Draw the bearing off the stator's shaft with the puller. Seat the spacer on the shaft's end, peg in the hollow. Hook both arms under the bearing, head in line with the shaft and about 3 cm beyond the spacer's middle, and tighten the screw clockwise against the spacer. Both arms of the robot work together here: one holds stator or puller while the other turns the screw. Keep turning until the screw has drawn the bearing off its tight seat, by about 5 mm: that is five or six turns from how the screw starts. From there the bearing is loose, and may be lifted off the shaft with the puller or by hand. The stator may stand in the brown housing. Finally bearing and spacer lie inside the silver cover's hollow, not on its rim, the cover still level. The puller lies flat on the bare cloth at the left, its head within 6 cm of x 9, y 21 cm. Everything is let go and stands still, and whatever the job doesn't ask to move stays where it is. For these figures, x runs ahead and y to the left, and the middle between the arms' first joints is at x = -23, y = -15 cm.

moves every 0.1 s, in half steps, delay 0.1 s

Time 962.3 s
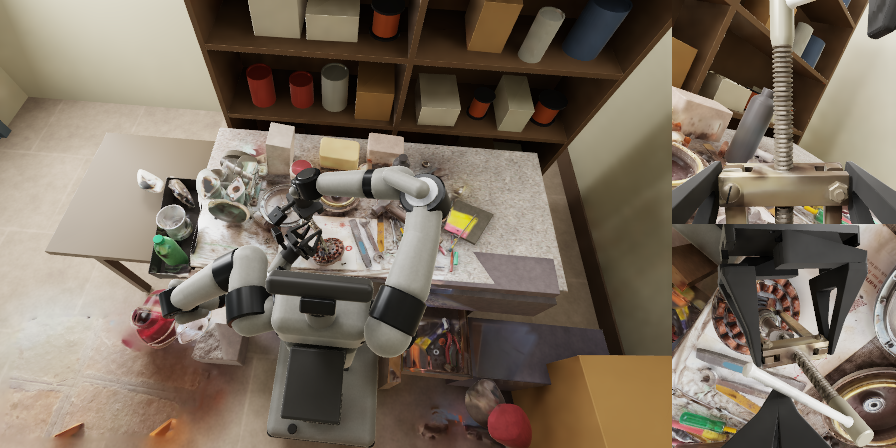C561 R482744382509599494442510581000e545653345 L488761388568464564549456424064e403733316

R446534531
R454532533
R472528542
R488528558
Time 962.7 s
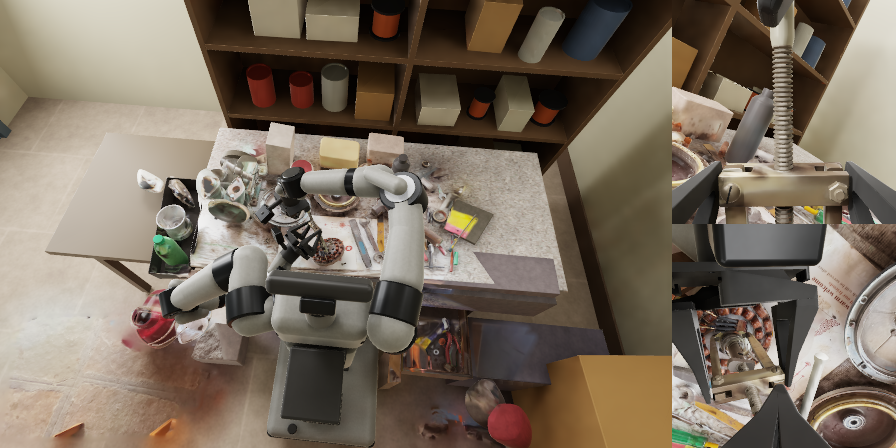C561 R473749388509599493443511581000e537659350 L488761388567464564549456425064e403733316

R493526557
R515518552
R536512552
R540510550
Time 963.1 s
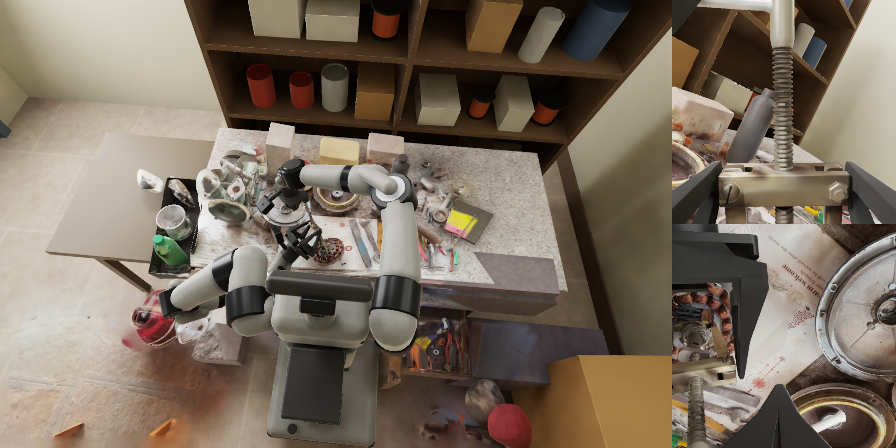C561 R472753398508599493441510580000e534664353 L488761388567464565549456425064e403733316

R559500541502506501500
R573492526e555496494
R575490520500506500500
R568484497
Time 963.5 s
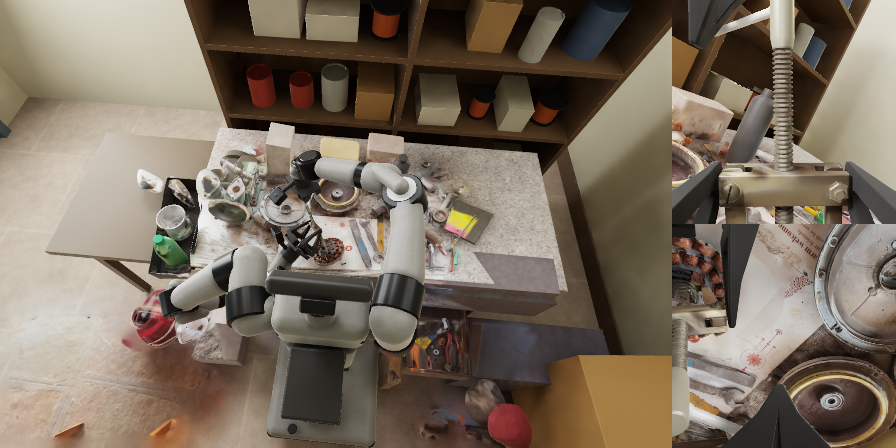C561 R482751405507600494441509581000e540664352 L488761388567464565549456425064e403733316

R565480474
R559480468
R542482458
R529480440
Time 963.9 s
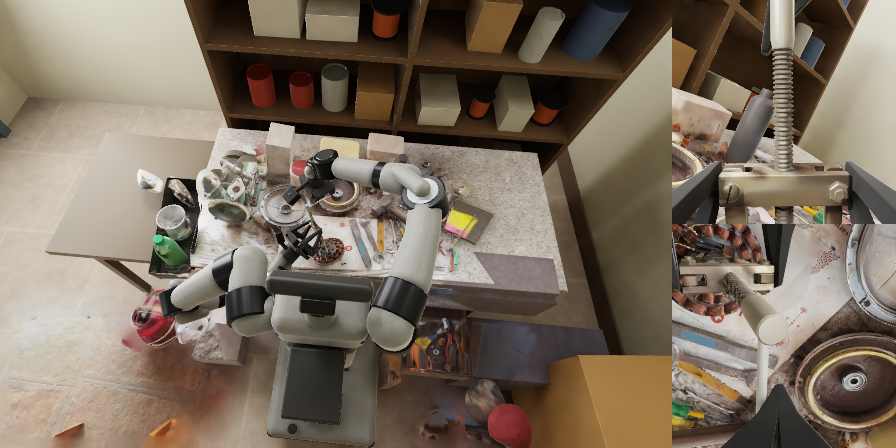C561 R491746401506600494442508581000e549659348 L489761388568464564548457424064e403733316

R520484440
R499492441
R480498436
R473502437
